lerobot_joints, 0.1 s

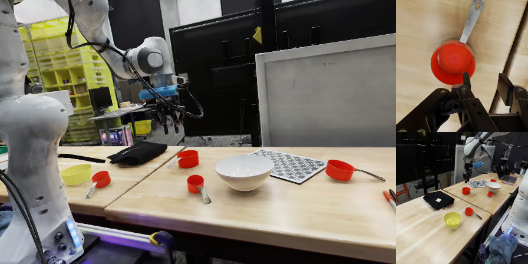R joints -3 -2 -11 -136 -2 135 -20, 487 -120 152, 2 -2 -100, -14 99 -3, 39. Camera -376 -593 362, 90 38 -23, 36 -93 -13
{"j1.pos": -3.0, "j2.pos": -1.9, "j3.pos": -10.5, "j4.pos": -135.6, "j5.pos": -2.3, "j6.pos": 135.1, "j7.pos": -20.4, "grip.pos": 44}

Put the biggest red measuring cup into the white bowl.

{"j1.pos": -3.5, "j2.pos": 3.5, "j3.pos": -10.9, "j4.pos": -133.2, "j5.pos": 0.3, "j6.pos": 137.3, "j7.pos": -23.6, "grip.pos": 45}
